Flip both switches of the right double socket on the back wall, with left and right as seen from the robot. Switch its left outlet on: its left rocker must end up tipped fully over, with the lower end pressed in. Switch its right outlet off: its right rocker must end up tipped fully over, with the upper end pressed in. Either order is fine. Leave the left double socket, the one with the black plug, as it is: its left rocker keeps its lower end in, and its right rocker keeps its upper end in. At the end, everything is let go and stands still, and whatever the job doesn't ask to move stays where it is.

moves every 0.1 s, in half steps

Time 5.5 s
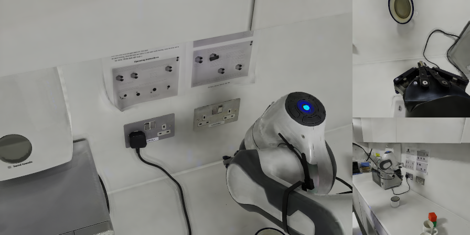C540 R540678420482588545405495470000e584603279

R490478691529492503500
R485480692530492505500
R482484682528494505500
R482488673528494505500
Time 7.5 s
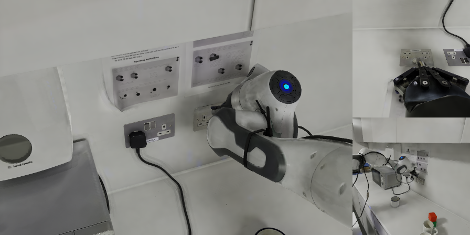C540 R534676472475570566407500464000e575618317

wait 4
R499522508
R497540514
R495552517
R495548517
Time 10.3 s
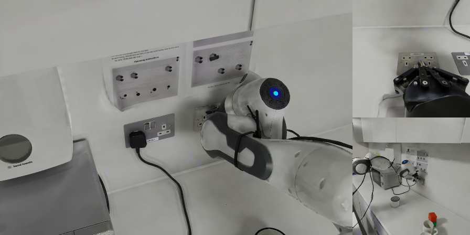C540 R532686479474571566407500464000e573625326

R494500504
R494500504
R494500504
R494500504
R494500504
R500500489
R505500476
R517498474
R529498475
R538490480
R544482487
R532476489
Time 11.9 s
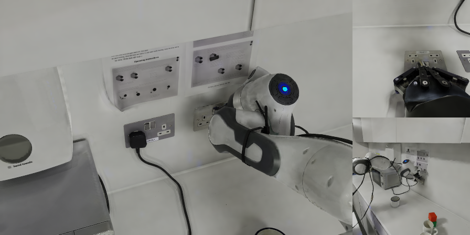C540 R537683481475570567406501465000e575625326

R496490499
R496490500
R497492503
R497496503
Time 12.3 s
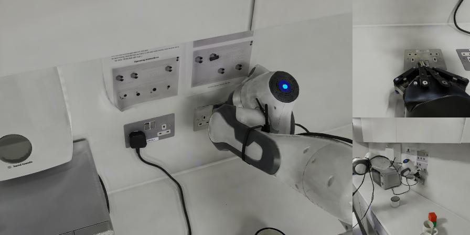C540 R537682482475570567407500464000e575625326

R496500505
R496500505
R496500505
R496500505
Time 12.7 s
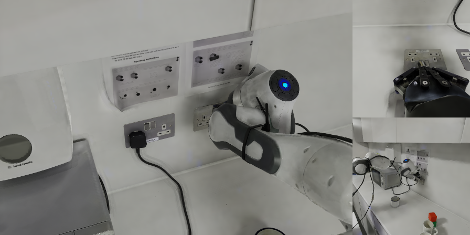C540 R537682482475571566407500464000e575625326

R496500505
R496500505
R496500505
R496500505
R496500505
R496500505
R496500505
R496500505
R496500505
R496500505
R502500490
R508500473
R517490451
R526480428
R533458410500500500540
R536440396498500499540
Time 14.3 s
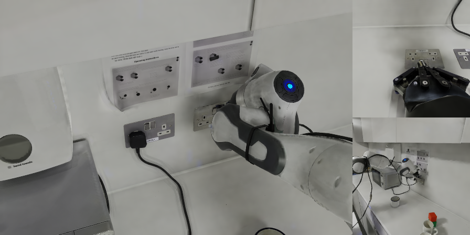C540 R538680479475570567407500464002e576622323

R533436399498500499540
R528444406498500499540
R522472423496500499540
R518496438494500498540
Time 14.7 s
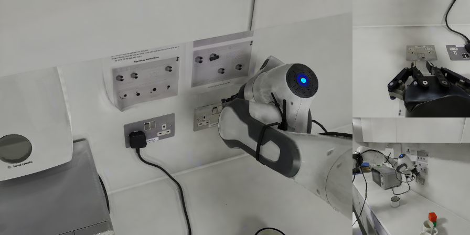C540 R541668471475568568406501465043e578615314

R514510452494500498540
R513516460494500500539
R514514465494500498530
R514510465494500498521
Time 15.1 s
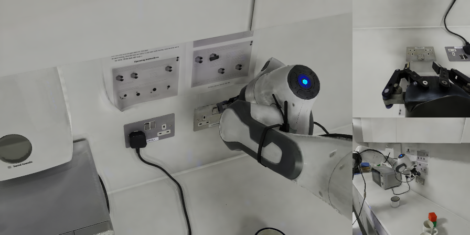C540 R542669469475569568406501465075e578614312

R512508468496500499512
R510510474
R507512481
R502510490
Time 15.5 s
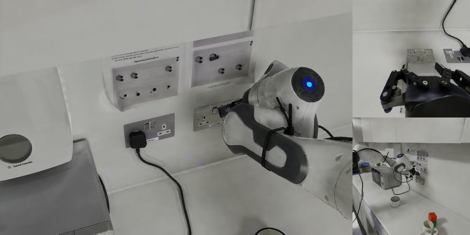C540 R543669465476570567406501465087e579612309

R499508497
R499502504
R497500507
R497498507
R497498507
R497498507
R497498507
R497498507
R497498507
R499498508
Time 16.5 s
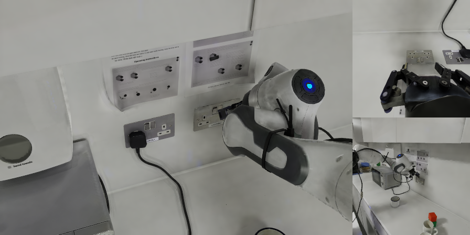C540 R543670464475571566407501464087e579612309

R499498508
R500500506
R500502506
R500502504
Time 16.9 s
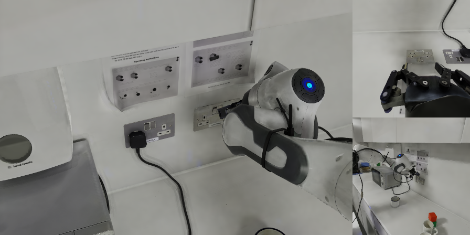C540 R543670465475570567407501464087e579612309

R500502504
hold
hold
hold
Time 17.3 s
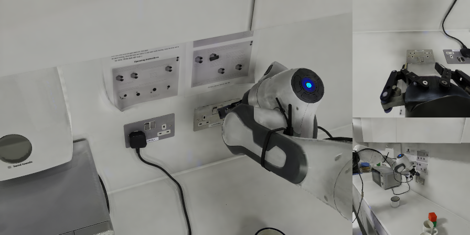C540 R543670465475570567406501465087e579613309

hold
hold
hold
hold
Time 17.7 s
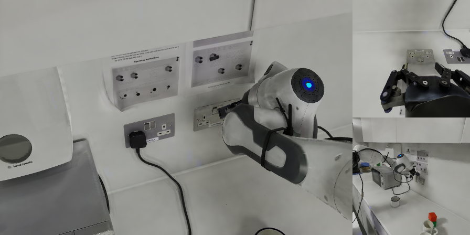C540 R543670465475570567406501465087e579613309

hold
hold
hold
hold
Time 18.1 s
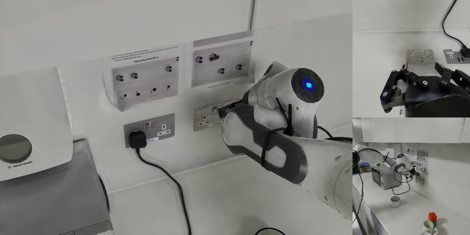C540 R543670465475570567407501465087e579613309

hold
hold
hold
hold
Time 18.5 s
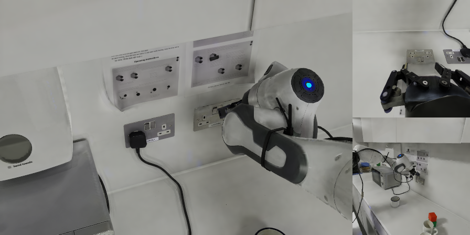C540 R543670465475570567407501465087e579613309

done
